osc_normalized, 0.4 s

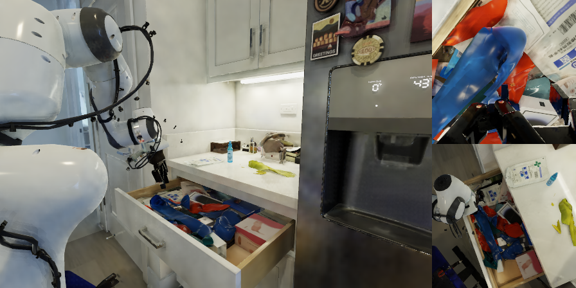R 603 236 -34, 18 -15 -97, 90 42 10, 50. Camera -112 -374 293, 89 43 -16, 44 -90 0

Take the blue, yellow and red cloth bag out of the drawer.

[0.052, -0.035, -0.261, 0.000, 0.000, 0.000, -0.17]
